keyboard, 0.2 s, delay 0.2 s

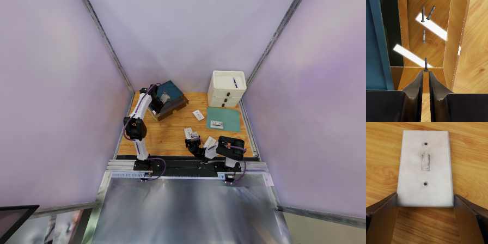R 62 927 375, -25 32 91, 96 -2 27, 69. L -200 785 557, 27 94 19, 60 -2 -80, 5. Camera 954, 0 86 50, 100 0 0

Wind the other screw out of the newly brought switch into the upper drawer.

R> x13 L> f5 x5
